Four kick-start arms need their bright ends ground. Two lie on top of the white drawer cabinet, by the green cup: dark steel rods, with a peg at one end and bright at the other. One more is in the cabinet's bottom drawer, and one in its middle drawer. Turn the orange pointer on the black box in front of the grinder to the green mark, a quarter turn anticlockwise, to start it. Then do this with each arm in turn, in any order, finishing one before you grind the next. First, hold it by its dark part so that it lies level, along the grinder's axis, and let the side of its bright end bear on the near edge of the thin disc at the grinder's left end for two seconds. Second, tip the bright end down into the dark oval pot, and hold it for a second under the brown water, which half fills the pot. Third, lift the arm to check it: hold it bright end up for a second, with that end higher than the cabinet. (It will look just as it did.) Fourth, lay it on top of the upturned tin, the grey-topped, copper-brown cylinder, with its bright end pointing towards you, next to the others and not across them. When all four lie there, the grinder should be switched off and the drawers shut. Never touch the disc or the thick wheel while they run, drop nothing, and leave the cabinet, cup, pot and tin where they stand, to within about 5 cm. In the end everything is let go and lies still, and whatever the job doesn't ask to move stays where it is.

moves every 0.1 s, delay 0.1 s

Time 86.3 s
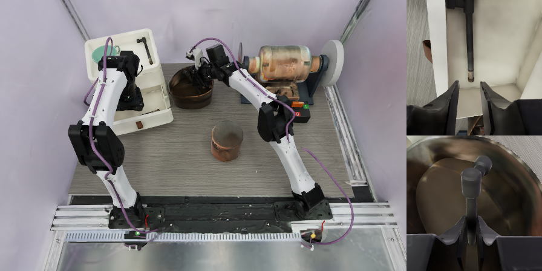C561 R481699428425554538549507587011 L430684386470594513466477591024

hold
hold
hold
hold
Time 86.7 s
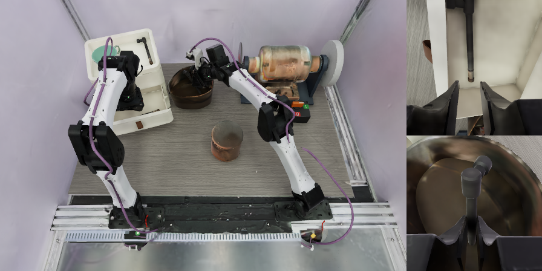C561 R481699428425554538549507587011 L430684386470594513466477591024

hold
hold
hold
hold
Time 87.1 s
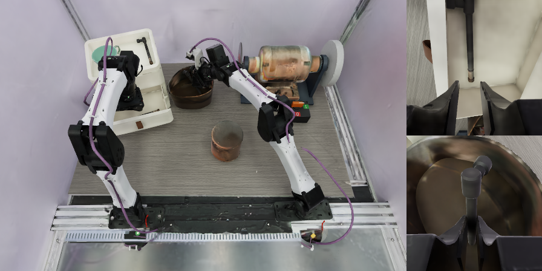C561 R481699428425554538549507587011 L430684386470594513466477591024

hold
hold
hold
hold
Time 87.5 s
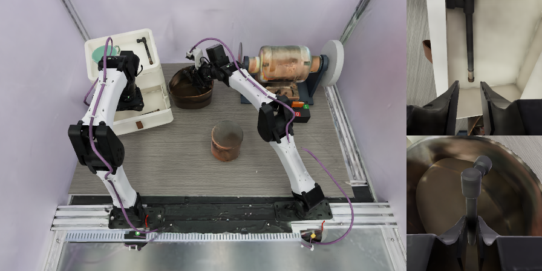C561 R481699428425554538549507587011 L430684386470594513466477591024

hold
R500484500503500502490 L502507503498501500500
R500469499507500505490 L503515506495503499500
R501454499510500507490 L505522509493504499500
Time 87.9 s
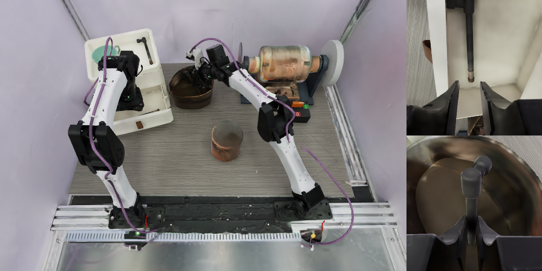C561 R481701428425555538549507587011 L430685386470595512467478592024

R501447500511500508490 L505519508494504499500
R500424502515501511490 L506516510496504499500
R498426504515501511490 L505505509500503499500
R500424501514501511490 L506508511499503498500
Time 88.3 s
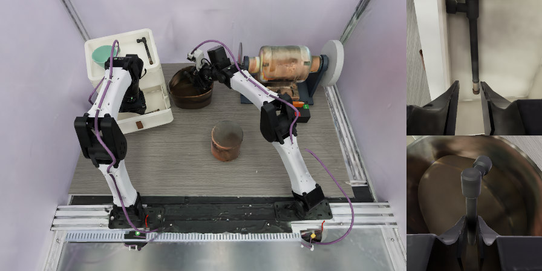C561 R482695427424551540549505587011 L430692387469595505469485594024

R501426500514500511490 L507513513498504498500
R504428495511500512490 L508518514497504498500
R506426491510500513490 L508520512497504498500
R505433492508500512490 L508514510499503498500
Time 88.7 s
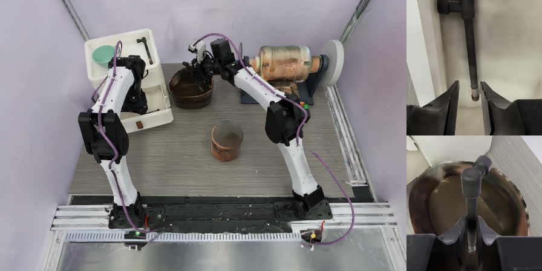C561 R482683426421543545550502587011 L430698389469595501472490595024

R506437489503500513490 L507511509500502498500
R507443485498500514490 L507511507
R510456478489500514490 L506515505499501497500
R513466474483501513490 L506518502498501498500
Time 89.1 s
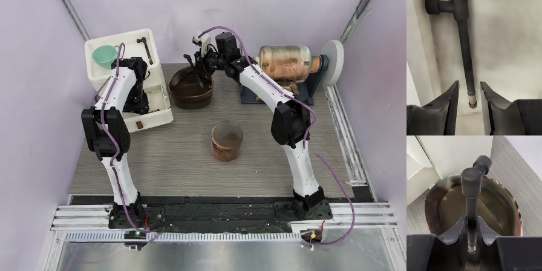C561 R484674423419537545552508585011 L430700391469595502472489595024

R513471472479501513490 L506516499497501498500
R514475468475501512490 L507513498497501498500
R514478465473501511490 L506508499498501498500
R514479463472501511490 L506506499
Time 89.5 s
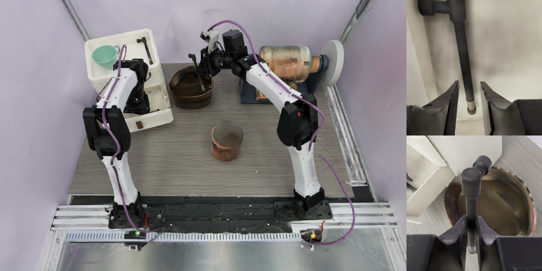C561 R488671418417539541553530579011 L430702392469595500472491596024

R514479462471501511490 L506506499
R514479461471501511490 L506506499
R514478461471502510490 L505506499
R514479461470502510490 L505505499
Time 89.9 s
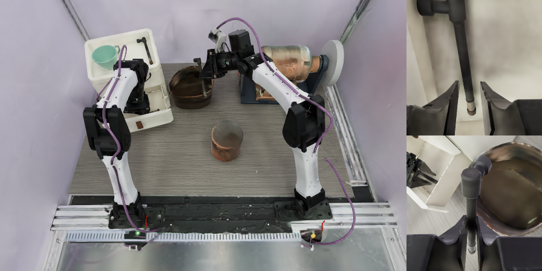C561 R492670411416542535554553566011 L431703392470595500472491596024

R513478460470502510490 L504503499
R513478460469502510490 L503501499
R514479459468502510490 L502500499
R514478459468502510490
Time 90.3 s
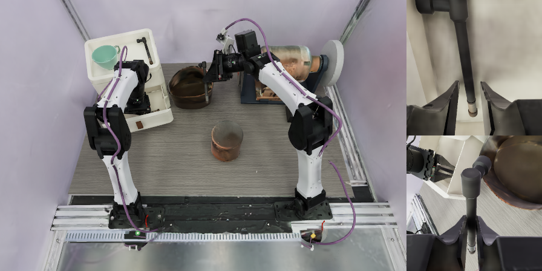C561 R496668404415544529553571547011 L431704391471596499472493596024

R514478459468502509490
R513478459467502509490
R513477459467502509490
R513479458466502509490
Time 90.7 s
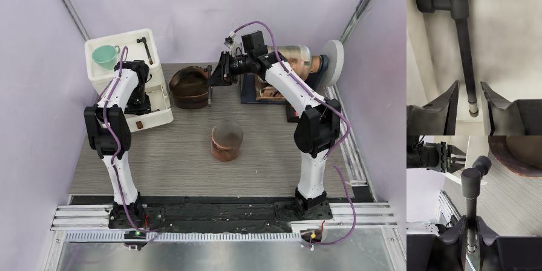C561 R499665397414546523550583524011 L432704391471596499473493596024

R513479458466502509490
R513478458465502509490
R513477459465502509490
R513477459464501509490
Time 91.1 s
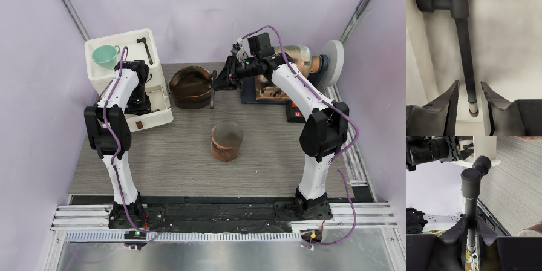C561 R503662390413546517547588499011 L432704391471596499473493596024

R513477460464501509490
R513477460463502508490
R512478460463502508490
R512477460462502508490
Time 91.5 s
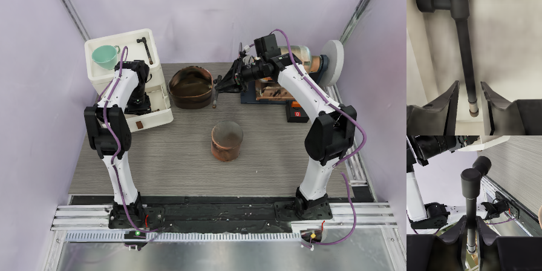C561 R507658384412546511542587474011 L432704391471596499473493596024

R512477460462502509490
R513476461461502509490
R513477462461502509490
R513476463461501509490
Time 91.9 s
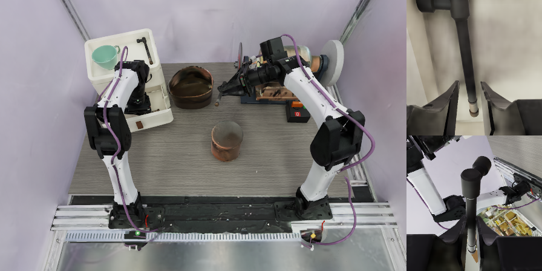C561 R510655378410544506535579450011 L432704391471596499473493596024

R512477464460501509490
R512477465459501509490
R512477465459501509490
R512477466458501509490
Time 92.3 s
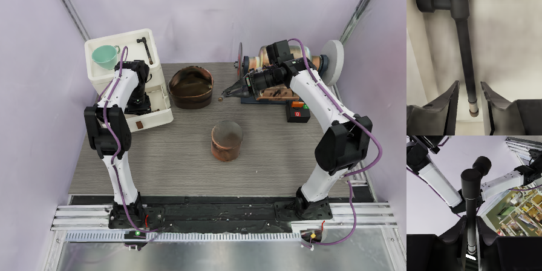C561 R513651373409541500529564429011 L432704391471596499473493596024

R512477466458501509490
R512477468459501509490
R509480472465500509490
R508481474467500509490
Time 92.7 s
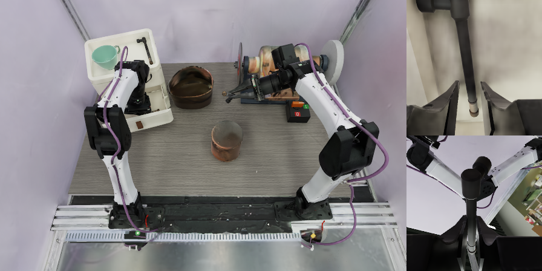C561 R516648368408538496523546414011 L432704391471596499473493596024

R507481476468500509490
R508482477468499509490
R507483479472498509490
R507484479473498509490
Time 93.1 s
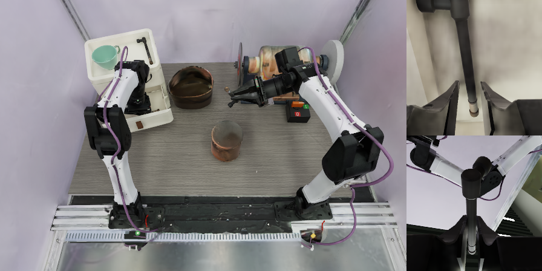C561 R517646365407536494519532407011 L432704391471596499473493596024

R507484479473499508490
R508483478473499508490
R508482479475499509490
R506484481478498509490
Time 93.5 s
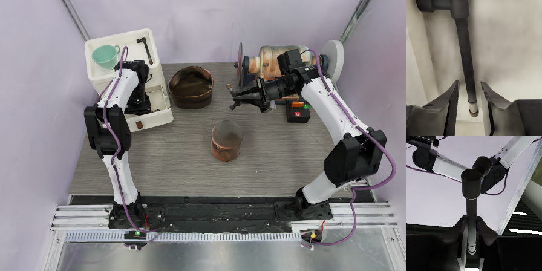C561 R518645363406534493516523404011 L432704391471596499473493596024

R504487484480497508490
R503488487483496508490
R503489487484496508490
R503488488485496508490
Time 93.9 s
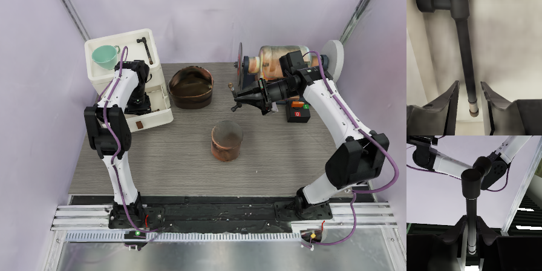C561 R519645362406533492515518403011 L432704391471596499473493596024

R502489489486496508490
R501490491488497507490
R500492493491497505490
R500494495493498504490
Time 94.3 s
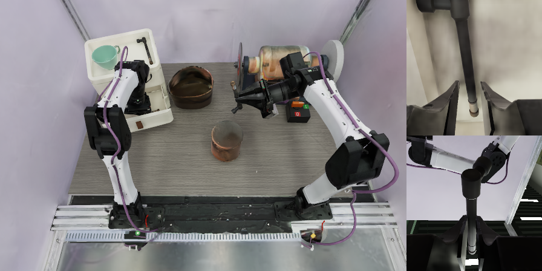C561 R519642360405528488516511402011 L432704391471596499473493596024

R500497497495498502490
hold
hold
R499500502
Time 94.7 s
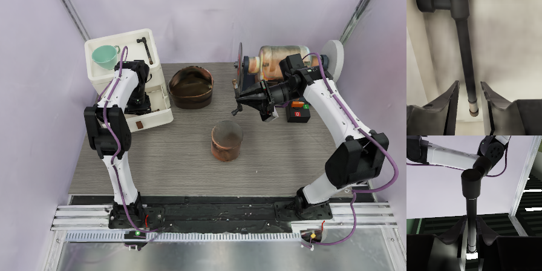C561 R520642359404525484517504402011 L432704391471596499473493596024

R500498502504500500490
R500497501505500500490
R500498501504500500490
hold
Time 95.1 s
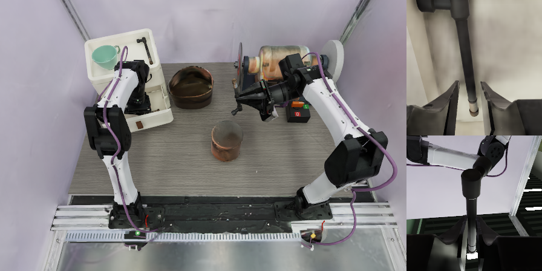C561 R520642359404525485517505402011 L432704391471596499473493596024

hold
hold
hold
hold
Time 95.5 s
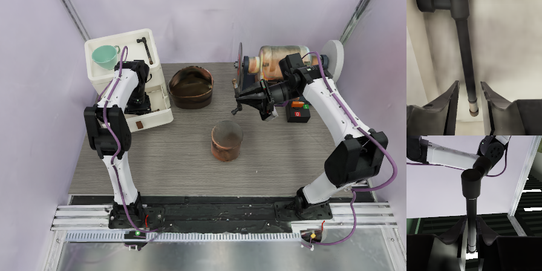C561 R520642359404525485518506402011 L432704391471596499473493596024

hold
hold
hold
hold
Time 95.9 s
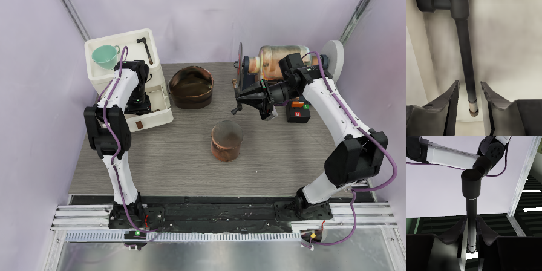C561 R520641359404525485517507402011 L432704391471596499473493596024

hold
hold
hold
hold
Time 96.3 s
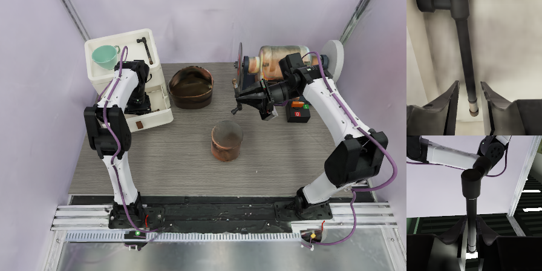C561 R520641359404525485517507402011 L432704391471596499473493596024

hold
hold
hold
hold
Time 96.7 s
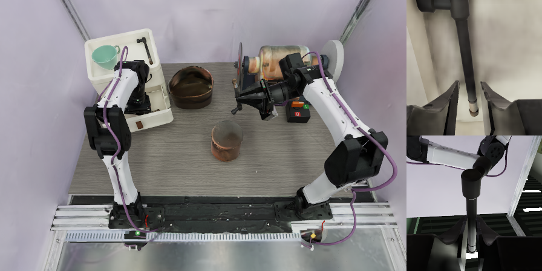C561 R520641359404525485517507402011 L432704391471596499473493596024

hold
hold
hold
hold
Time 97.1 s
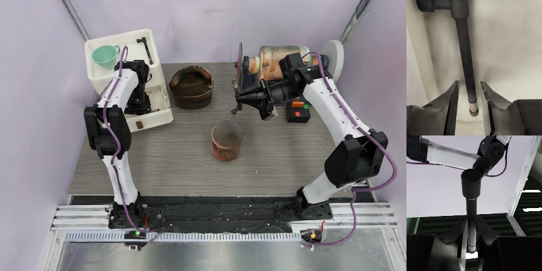C561 R520641359404525485517507402011 L432704391471596499473493596024

hold
hold
hold
hold
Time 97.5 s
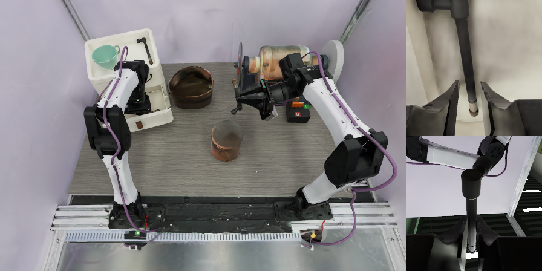C561 R520641359404525485517507402011 L432704391471596499473493596024

hold
hold
hold
hold
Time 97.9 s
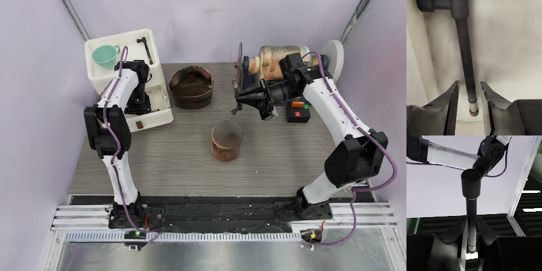C561 R520642359404525485517507402011 L432704391471596499473493596024

hold
hold
hold
hold
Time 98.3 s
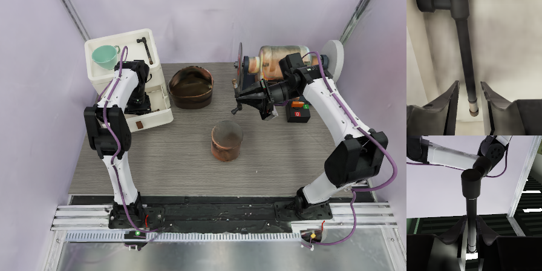C561 R520642359404525485517507402011 L432704391471596499473493596024

hold
hold
hold
hold
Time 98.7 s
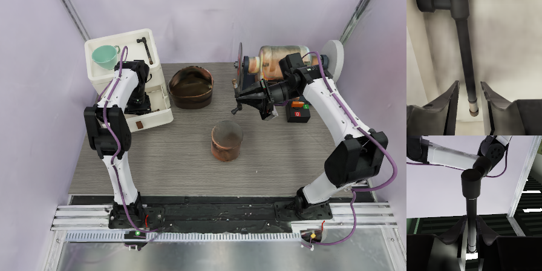C561 R520642359404525485517507402011 L432704391471596499473493596024

hold
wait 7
L500501500500500499495
L500503500500500500495
L500503500
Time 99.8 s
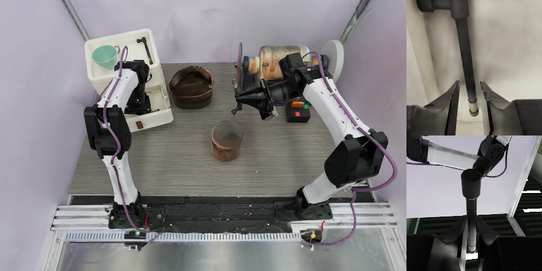C561 R520642359404525485517507402011 L432704391471596499473493596019

hold
hold
hold
L500500502501500499481
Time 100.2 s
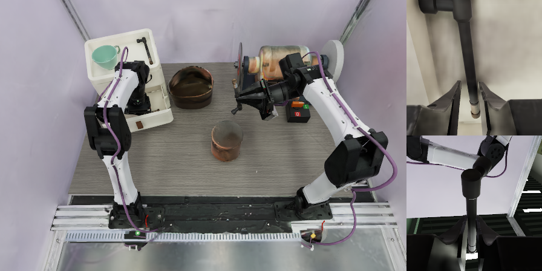C561 R520642359404525485517507402011 L432705391471596498473493596019

L500500502501500499481
L501500500501500499488
L500500500500500499488
L500500500500500499488
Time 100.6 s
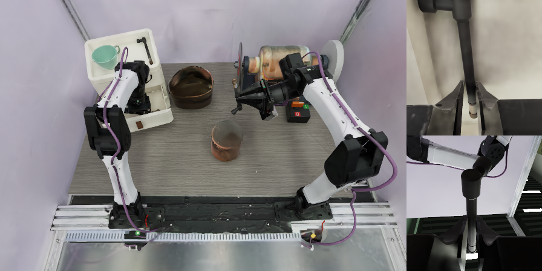C561 R520642359404525485517507402011 L432705391471596499473492596012

R495505501507498496490
R490511502514496492490
R486516504520494489490 L501490501503500501490
R483520505523492487490 L500481501505500502490
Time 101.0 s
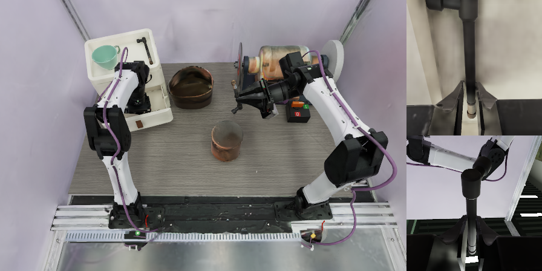C561 R519643360406531487518515403011 L432705391471596500473492596011

R482524503524490485490 L500469502508500502490
R484526502525489485490 L498458502510500503490
R486525502525488485490 L498446502512500504490
R487525502524488485490 L498438502513500504490
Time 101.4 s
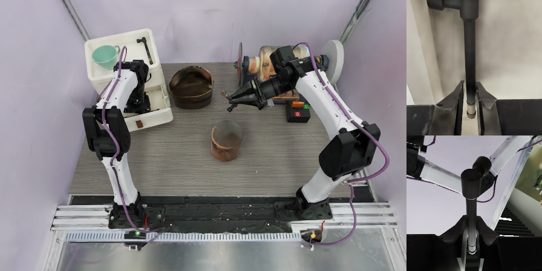C561 R514648362412545487530533411011 L432701391471596503473489596011

R488524502524487485490 L498433503515500505490
R489525501524486485490 L497433503515499505490
R491525502523486485490 L495448501511499505490
R492525502523485485490 L495463500508498505490
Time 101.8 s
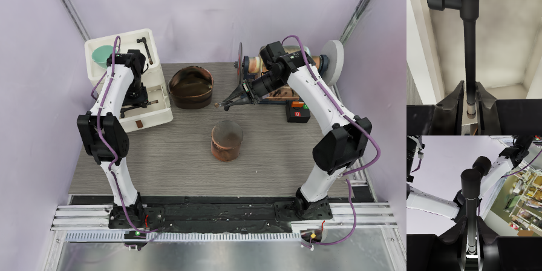C561 R511653363420558488545546424011 L433686393471595514474478594011

R493525502523484485490 L494477499505498505490
R493525503523484485490 L494483499504498504490
R494525503522483485490 L495482501505498504490
R496524503522483485490 L495482503506498504490
